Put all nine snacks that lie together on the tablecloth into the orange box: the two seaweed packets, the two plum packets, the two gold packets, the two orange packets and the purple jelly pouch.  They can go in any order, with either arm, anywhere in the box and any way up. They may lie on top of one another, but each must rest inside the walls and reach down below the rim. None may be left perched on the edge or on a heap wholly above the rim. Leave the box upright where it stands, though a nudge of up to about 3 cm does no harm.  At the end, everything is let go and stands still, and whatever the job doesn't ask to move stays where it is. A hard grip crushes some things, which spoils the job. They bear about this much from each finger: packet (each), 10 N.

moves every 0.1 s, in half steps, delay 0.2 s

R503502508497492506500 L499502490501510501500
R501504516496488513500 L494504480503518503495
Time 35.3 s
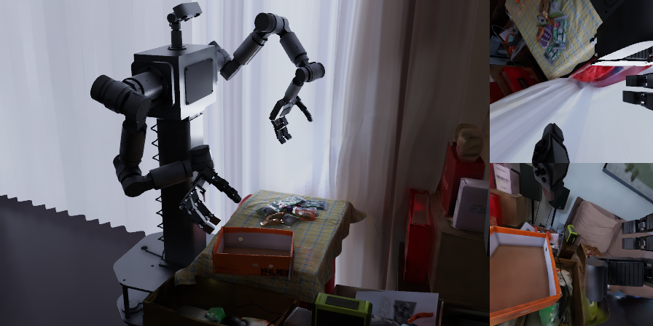C520 R483670605586540469544472585124e402666655 L557663807573563473442578524129e531552810

R506508531493478521500 L493504465504534504500e509512494
R510510544489468528500e443498500 L490506453504546507505e509514489
R512514558484456538492e426496491 L488510439504560507500
R517516568481448544492 L486510429507570507500
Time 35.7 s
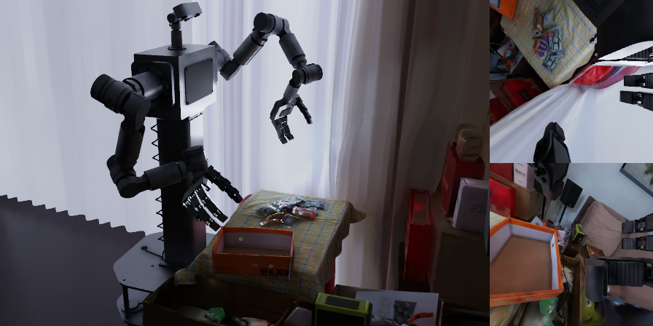C520 R486671612584551480533483593124e396666652 L556663801563566459447575539123e530552806

R518516572481444547500 L486508429508574509500
R519516574481444547496 L485508431508574509500
R519516574481442547491e438484480 L485508439508572509500
R519516574480442548494e446484491 L485508445510572507500
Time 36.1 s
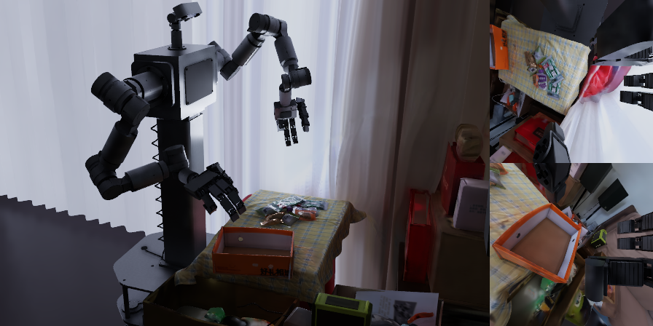C520 R490675628564577502495502600112e383664647 L553665786529572437471570566124e527553797

R519518574483444548495 L486508452511574506500
R524516575484442547495 L485508456513574504500
R525514574484442547496e524508482 L487506462514574503500
R524512572484442547500e555516479 L487506465514574506500
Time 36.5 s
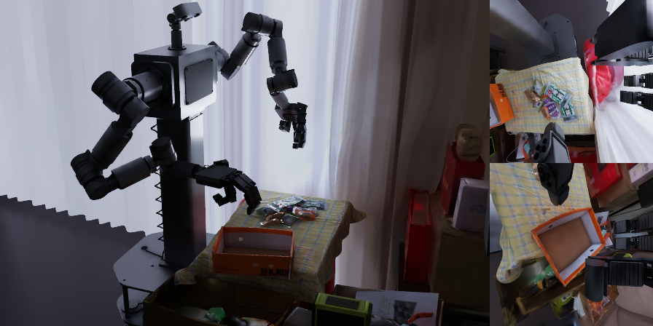C520 R494679644528596509451506587095e379663641 L550667776490578439508562578124e522552791

R524510569487446544494 L489506469513568504500
R521510564489450542500 L489506472511564503500
R517508548489458537500 L490506473508560500500
R514504537490466530500e593498486 L493506473503556497500
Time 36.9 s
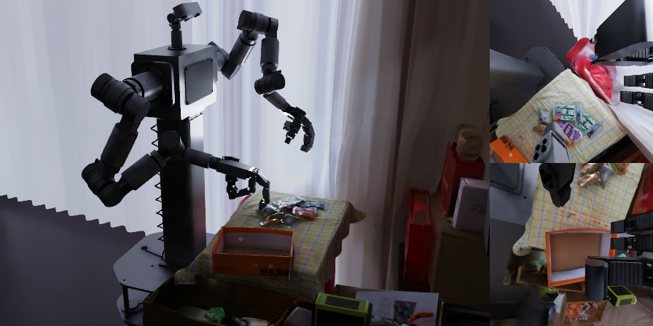C520 R498682659492600500420494559087e393666634 L548668771460583461546555570124e518550787

R513504530493476516500e547498510 L492510472503562494500
R510504530500484506500 L493510470501570493500
R513510541499480496500 L494510472500572492500
R520514557500474489500 L494512475500570492500
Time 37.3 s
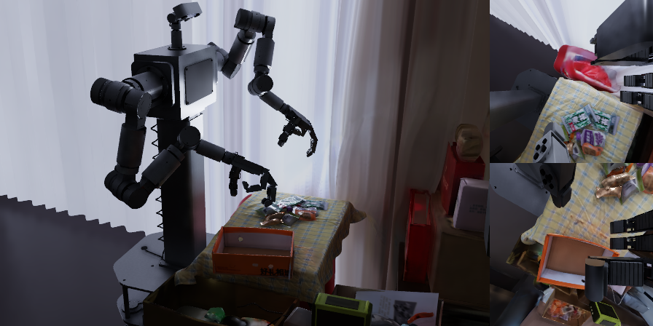C520 R501684667480598490410486541087e409665629 L547670765451586489578550538124e516549786

R527520581500464483500e494500491 L494510480501558493500
R531524596499456479500e503498489 L496508484501546496500
R531528608500450477500 L499508484497532494496
R535528606500446475500 L497508486496522493500
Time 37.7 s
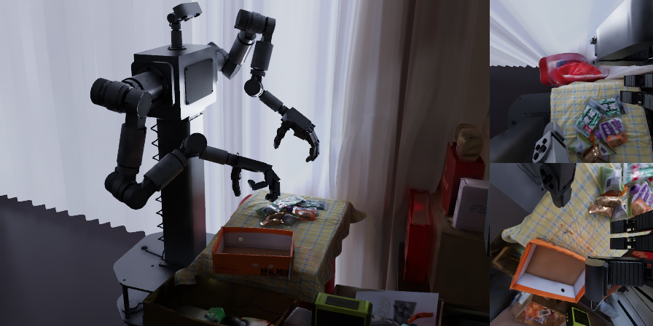C520 R507689686497599487401499513087e413664624 L546672761455589509589545504122e517552785

R532522589500452477500 L496514482494524486490
R527518572499460482500 L499520476492530480488
R521512552499474487500 L497518480492528483500e528558492
R515506535500482492500 L496514487493520487496e527548502
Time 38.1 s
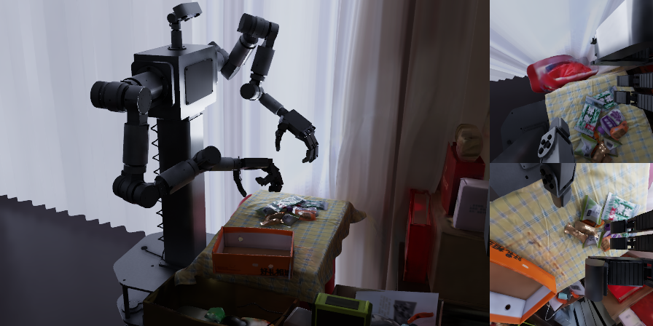C520 R512694703514598488402512482087e420661620 L546674758466593513592536487103e520557784

R507502518501492496500 L497508492494508494495
R504498504 L497504494
L499500496
R503496497
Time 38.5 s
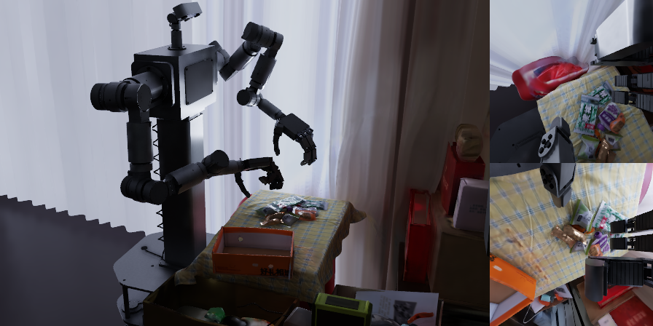C520 R513695707518598490405515474087e426659619 L546676757472595514593530478098e523564783

R503498497
hold
hold
hold
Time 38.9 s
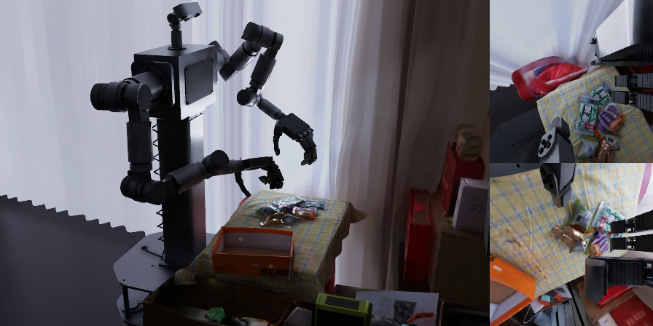C520 R514695707519598490405516474087e426659620 L546676757472595513593530478098e523564783

hold
R507512504
R513524510
R523542517500504500500
R530556521500508500500
R523562517
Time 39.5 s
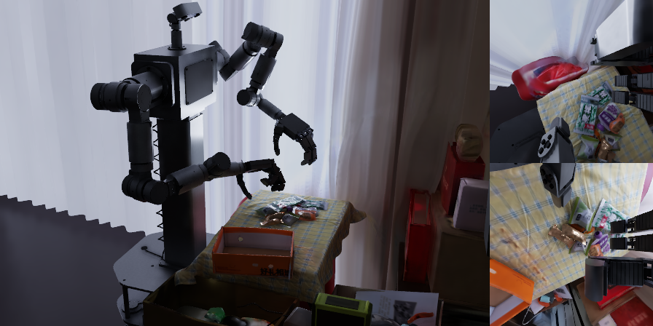C520 R517700709519598489404516476087e425661624 L546676757472595513593530478098e523564783

R514564511
R506550506
R500534506
R500528503
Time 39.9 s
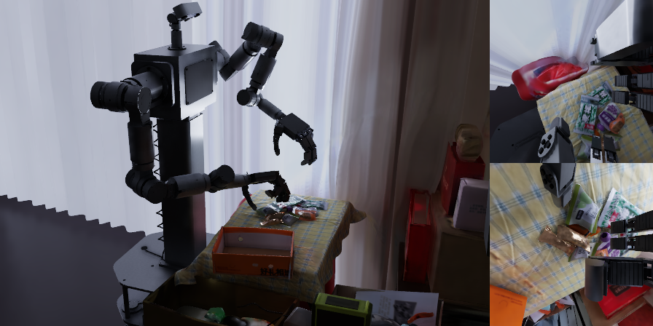C520 R520713711518598489404515478087e423663635 L546676757472595513593530478098e523564783

R500528500
R501516501503500497495
R501506504503500494495
R501502507503500494492
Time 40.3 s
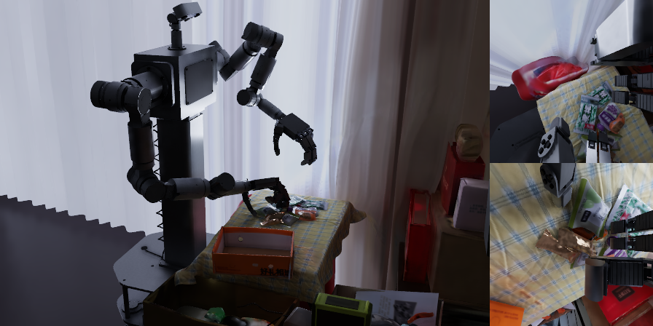C520 R520718711519598490404516478081e422664639 L546676757472595513593530478098e523564783

R501502507503498494492
R501502504503498494493
R503504503503498494492
R503504506504498493492
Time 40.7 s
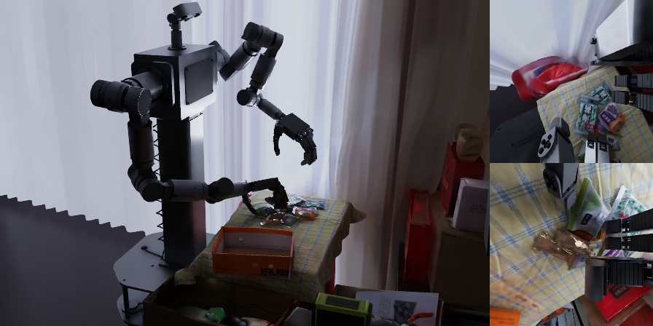C520 R521718712524597492405521478065e420664642 L546676757472595513593530478098e523564783

R503504506506498492494
R503500506504500496492
R503496506503500497494
R503496503501500496495
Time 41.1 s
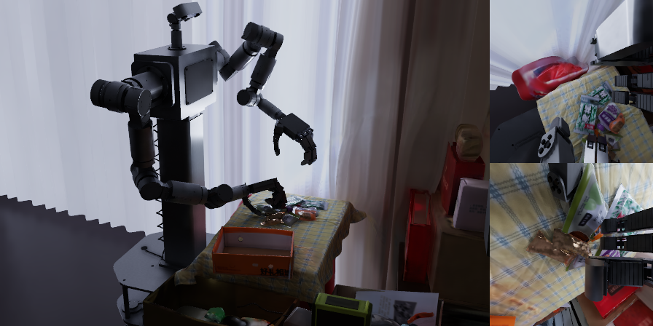C520 R521719713528596495406526478049e419664646 L546676757472595513593530478098e523564783

R503496503501500499496
R503494503499500504492
R501494499496500507496
R500492497496502507492
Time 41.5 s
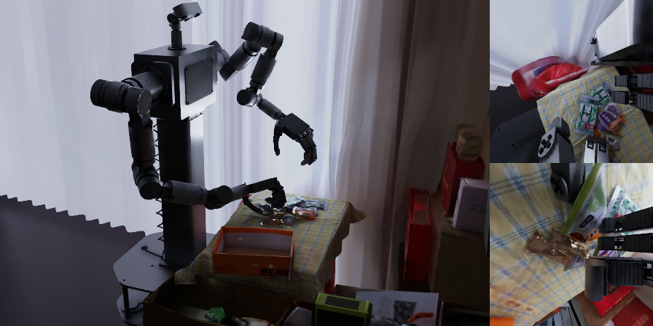C520 R522718714528596495406526477032e419664646 L546676757472595513593530478098e523564783

R500492497496502507492
R499496499500500500493
R500500497503498494492
R497502500506498489496
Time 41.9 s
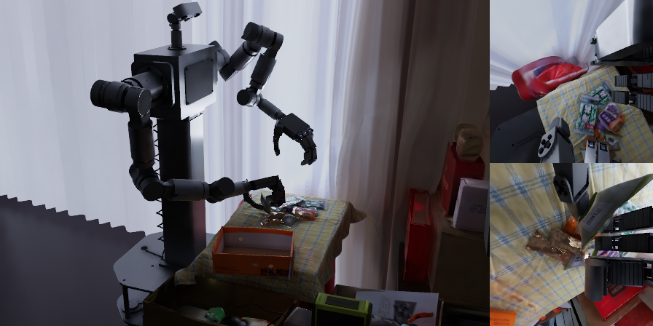C520 R522716714525597493405523478014e420664644 L546676757472595513593530478098e523564783

R499500499507496484494
R497500500506498492506
R499498501
R500496503
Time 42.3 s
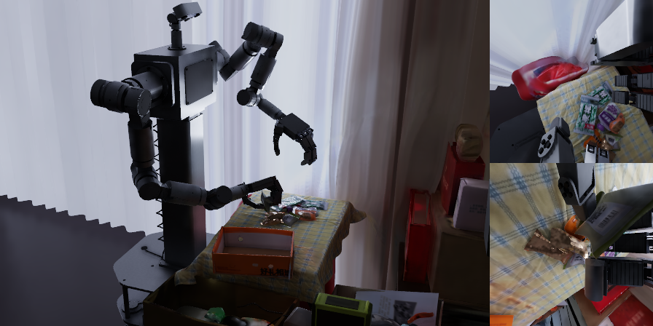C520 R521717713532595497408531477009e418664646 L546676757472595513593530478098e523564783

R500492500
R500484497
R500480497499502501500
R497472494500506500500
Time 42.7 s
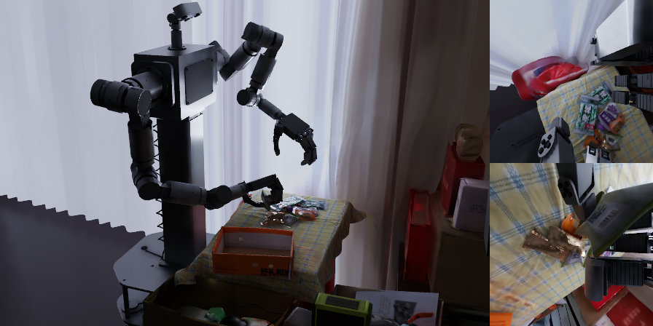C520 R522714713533594498408532477009e417665646 L546676757472595513593530478098e523564783

R496466490500510500500
R493466487500512500500
R493466484500514500500
R496482490501508501500
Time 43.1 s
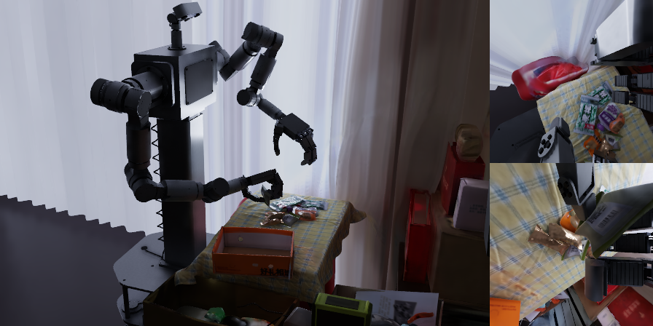C520 R521707712533594495407532483008e414666644 L546676757472595513593530478098e523564783

R497496497
hold
hold
hold
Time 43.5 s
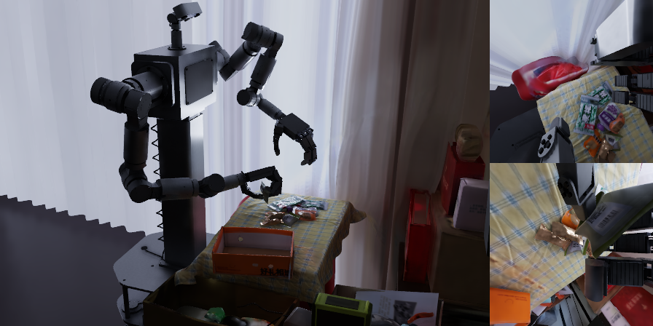C520 R520705710532595495406531487008e410666644 L546676757472595513593530478098e523564783

R497492486499504501500
R494482472499508504500
R490468445499514510500
R485458425499520513500
R479456400497522514500
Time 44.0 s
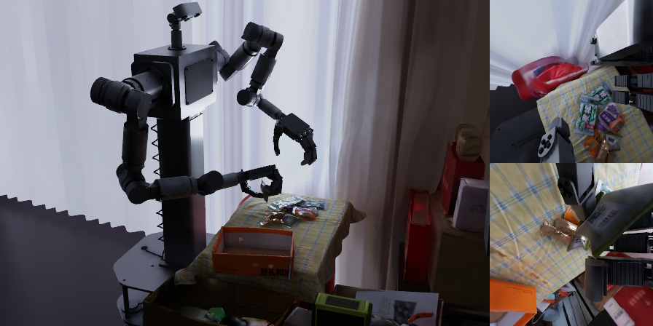C520 R519701704528596492404528492008e408666639 L546676757472595513593530478098e523564783

R475456381497524517500
R474474368497528520500
R474490366497532520500
R472502364497530520500e483482435
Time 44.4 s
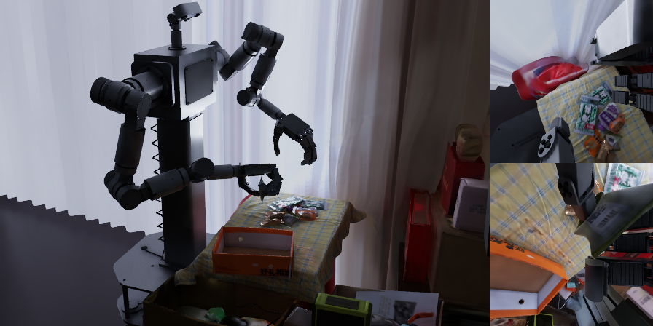C520 R515692680515598487402516510008e404665625 L546676757472595513593530478098e523564783

R474504366499528518500e492474421
R478506364494526517500
R476506371496524516500
R479514397496522516500
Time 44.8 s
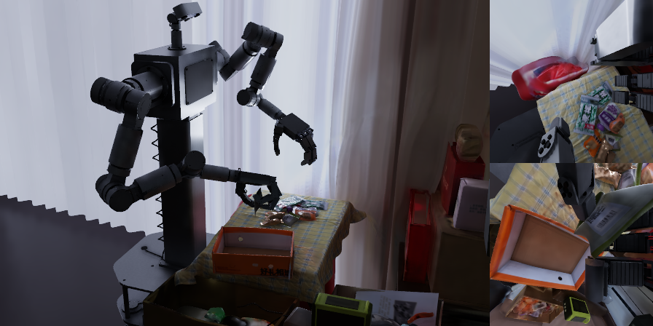C520 R509693648496599483406501533008e400660612 L546676757472595513593530478099e523564783

R485524419499520516500
R490550453501512516500e516482468
R496570476500504514500e523484472
R497576489499502513500
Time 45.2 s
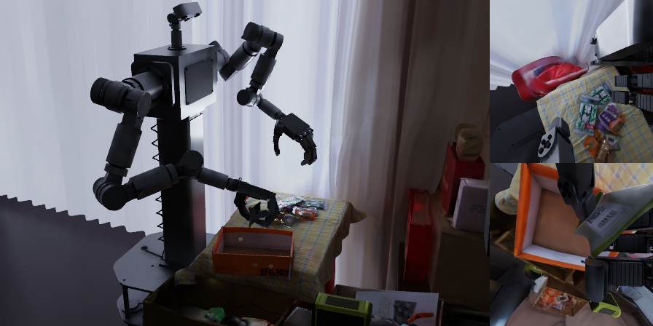C520 R507699635484597485410492544009e400657606 L546676757472595513593530478099e523564783

R500574497501502510500
R501560501
R501546499
R500522500
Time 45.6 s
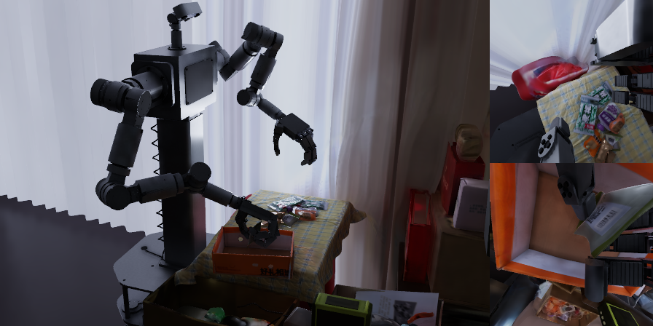C520 R506714633476596485412485545009e402656605 L546676757472595513593530478099e523564783

R499506501
hold
Re506496492
Re506496492
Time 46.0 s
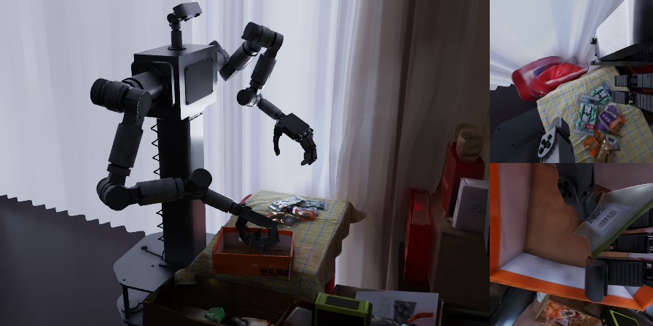C520 R506717633476596485412485544009e402657606 L546676757472595513593530478099e523564783

hold
hold
hold
hold
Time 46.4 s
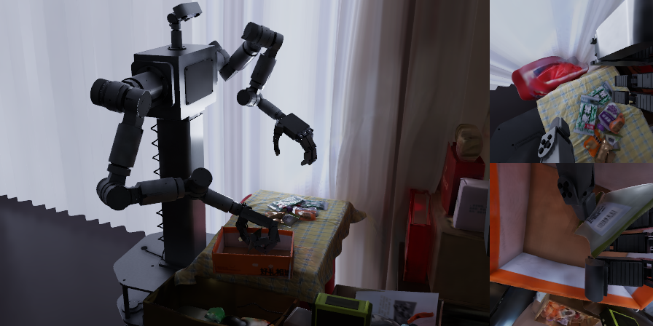C520 R506717633477596485412486545009e402657606 L546676757472595513593530478099e523564783

hold
hold
R500500500500500500523
R501500499500500500523
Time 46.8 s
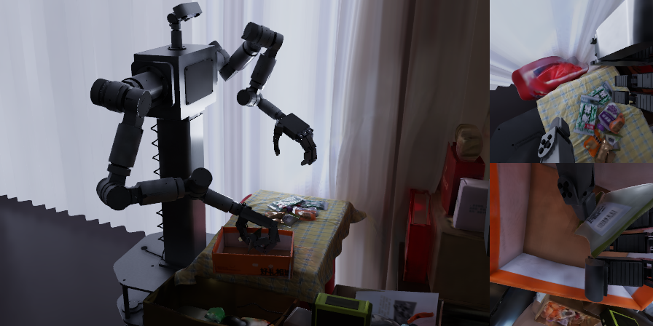C520 R506717633477596485412485545009e402657606 L546676757472595513593530478099e523564783

R500500500500500500510
hold
hold
hold
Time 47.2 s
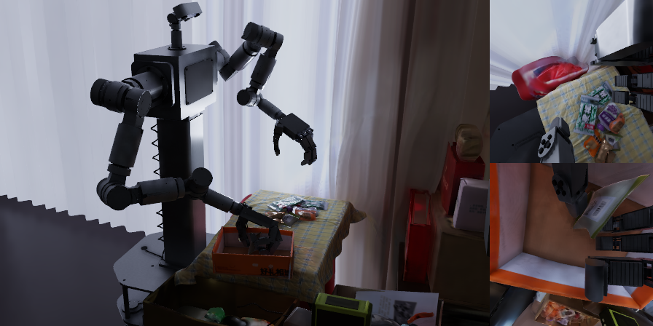C520 R506717633477596485412486545028e403657605 L546676757472595513593530478099e523564783

R500498500500500500522
R500496500500500500522
R500482500500500500511
R500468500
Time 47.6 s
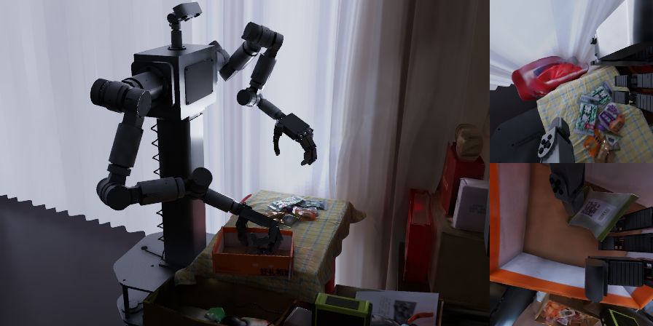C520 R506716633477596485412486545048e403656604 L546676757472595513593530478099e523564783

R500440500
R499420499
R503418506e536474462
R506426514e545476469
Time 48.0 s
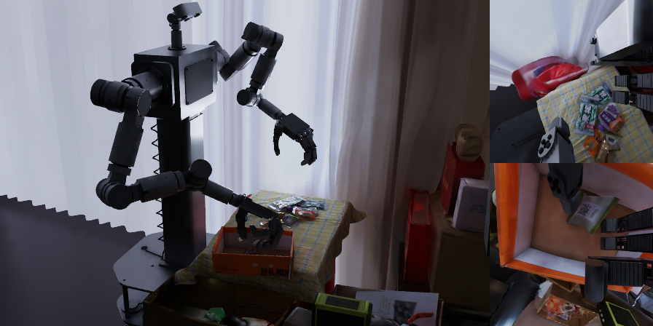C520 R506703634477596485412486545049e407654601 L546676757472595513593530478099e523564783

R517448534499500496506
R527468555500502492506
R536486585503502489510
R546496603504502487508
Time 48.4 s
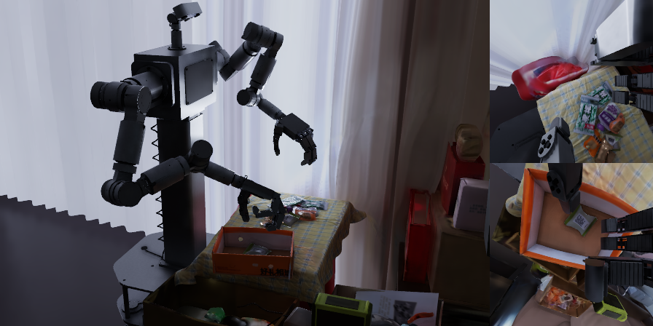C520 R509693640480597485411488545053e413654604 L546676757472595513593530478099e523564783

R550498619504502487511
R553498622503502486509
R555502623504502484512
R553506622504502484509
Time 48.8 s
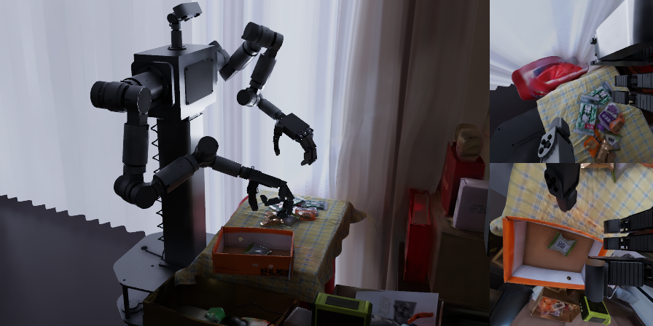C520 R520693664489598487411496546066e418662625 L546676757472595513593530478099e523564783

R552514620503502486500e505502639
R552522618503502489500e506490640
R542524602503502492500
R536520582500502492500
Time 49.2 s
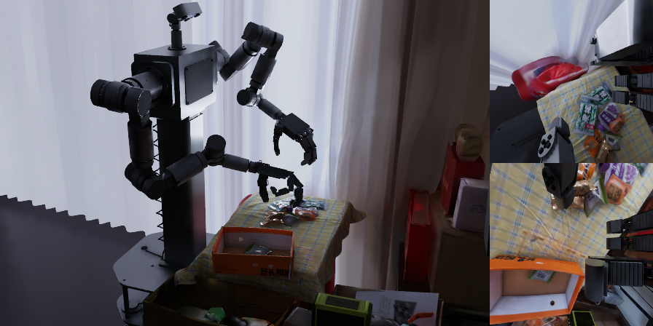C520 R531697689498600490412503547074e422663650 L546676757472595513593530478099e523564783

R527514555500502494500
R520508540499500496500
R510504518
R503500503
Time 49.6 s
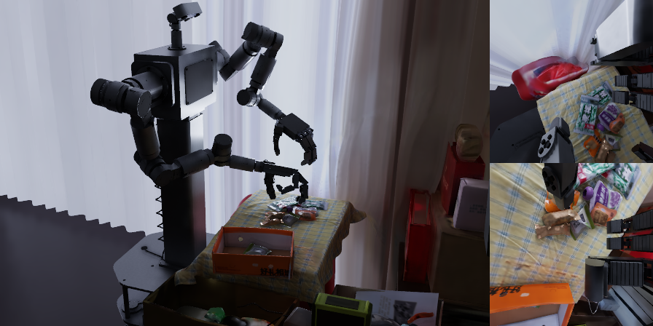C520 R536701703503600491413507548074e425660664 L546676757472595513593530478099e523564783

R500500500
Re494500508
R511504486500504500508
R523508475499508501508e521492499
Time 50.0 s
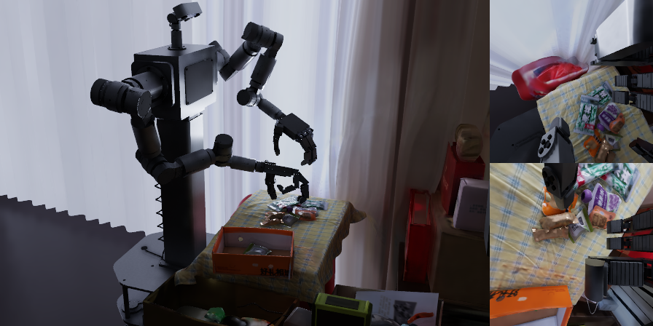C520 R537701703503600491413507548076e428658666 L546676757472595513593530478099e523564783

R537514455496514501520
R548518444494520503517
R537526458496514504511
R521534479499506501506
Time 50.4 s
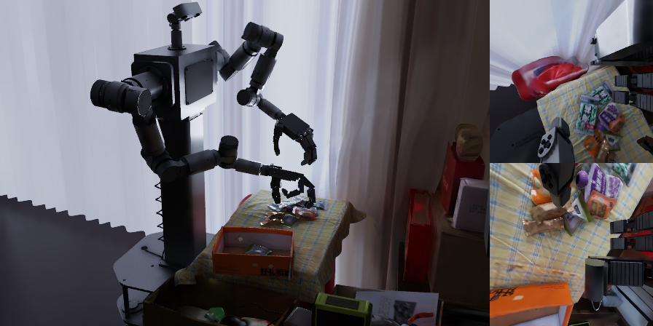C520 R544705695500599488418507557095e432656666 L546676757472595513593530478099e523564783

R509536489e531488486
R501532496e528488486
R501528499
R500526497
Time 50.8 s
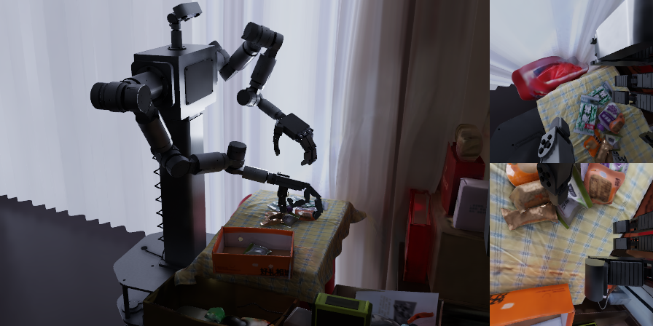C520 R547713692499599488420506559099e440652666 L546676757472595513593530478099e523564783

R506512492
R511502483
R511500480
R511500480
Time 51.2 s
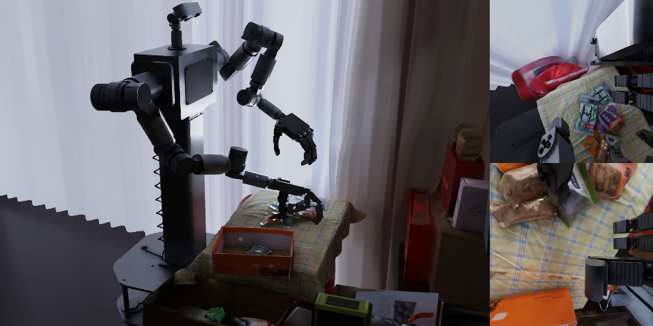C520 R548715690500599488419507559099e442651664 L546676757472595513593530478099e523564783

R511500483
R511502480
R506498489e510498484
R501492499e506500486
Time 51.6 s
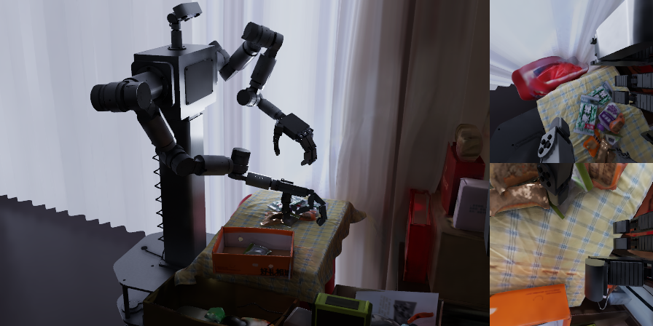C520 R550715686500599488420507559099e444651662 L546676757472595513593530478099e523564783

R499480504
R496470504
R484466515501498499495
R473468524501498499495
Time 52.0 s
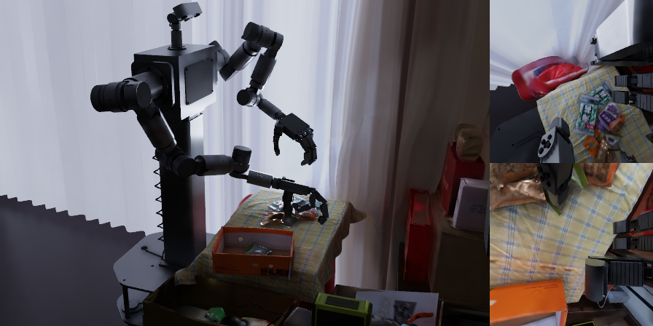C520 R551710685500599487420507559099e443652660 L546676757472595513593530478099e523564783

R459476532504496499492
R449480539506492497492
R455490534503494497492
R469492525503496497492e453514524
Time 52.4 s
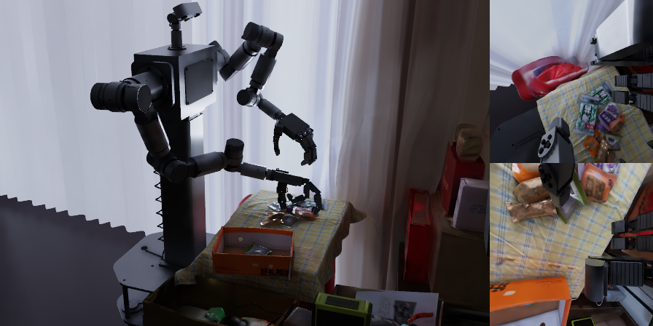C520 R543704692502599489417508556083e435657660 L546676757472595513593530478099e523564783

R484496513501498499492e467508521
R494500506500500500492
R500500500500500500495
hold
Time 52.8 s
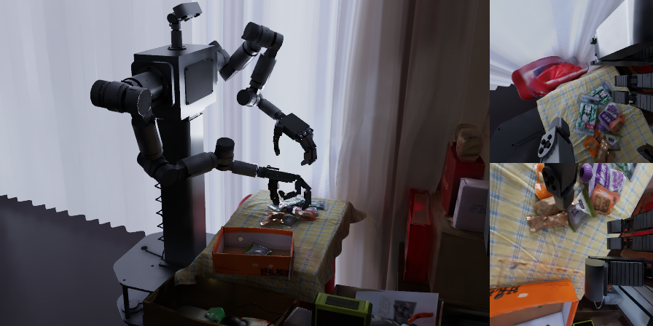C520 R538704695503599490417508555066e429659661 L546676757472595513593530478099e523564783

hold
hold
hold
R514504509503496500515
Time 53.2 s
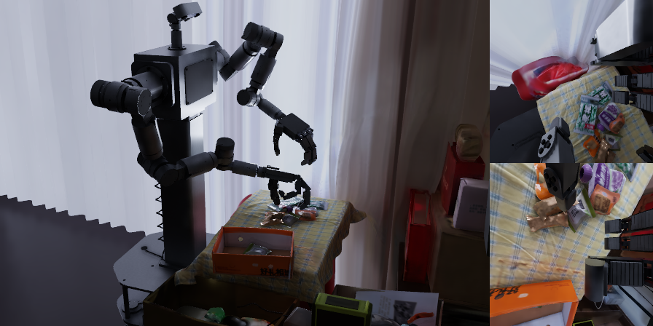C520 R538704695503599490416508554067e430659661 L546676757472595513593530478099e523564783

R528506517507494499515
R547510527511490497540
R561516536514486497538
R547524524508490497525
